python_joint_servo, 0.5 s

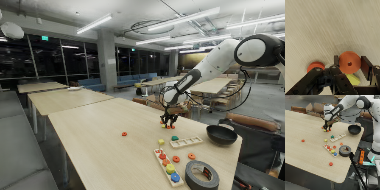R joints -11 25 -1 -111 1 138 16, 613 -131 40, 1 0 -100, 49 87 1, 36. Camera 201 562 488, 68 -69 -25, -71 -70 -1
arm.servo_j([-0.192, 0.430, -0.024, -1.944, 0.014, 2.412, 0.285])
arm.gripper.move(0.036)

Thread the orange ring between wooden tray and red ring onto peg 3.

arm.servo_j([-0.088, 0.140, 0.031, -2.195, -0.015, 2.359, 0.462])
arm.gripper.move(0.000)
